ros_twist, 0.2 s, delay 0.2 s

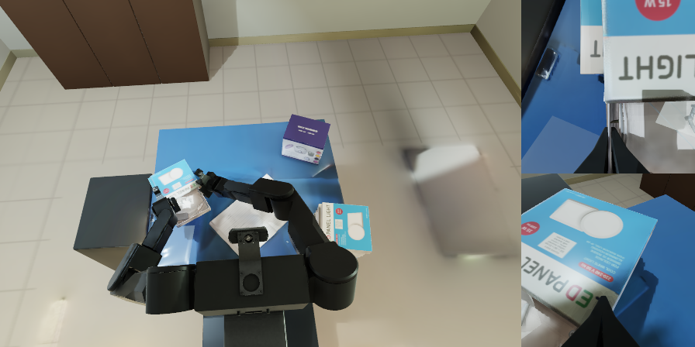R 535 232 123, 48 74 -48, 85 -53 3, 0. L 407 357 101, 28 13 -95, 46 -89 1, 2. Camera -139 -20 1330, 50 -3 -87, -7 -100 -1

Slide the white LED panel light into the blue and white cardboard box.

right_twist: {linear: {x: 0.001, y: 0.000, z: 0.002}, angular: {x: 0.00, y: 0.00, z: 0.00}}
right_gripper: {position: 0.000}
left_twist: {linear: {x: 0.042, y: 0.023, z: 0.003}, angular: {x: 0.00, y: 0.00, z: 0.00}}
left_gripper: {position: 0.000}
